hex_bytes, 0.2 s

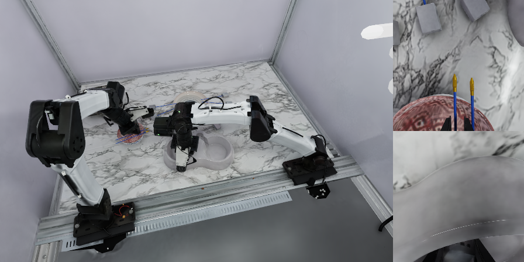R -39 745 448, 3 100 3, -99 2 14, 29. L -247 700 529, 31 94 15, 45 0 -90, 13. Camera 768, 0 80 60, 100 0 0

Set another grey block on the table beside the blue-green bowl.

7F880B70879680F804E487FC8018077F97FC7FDDFA
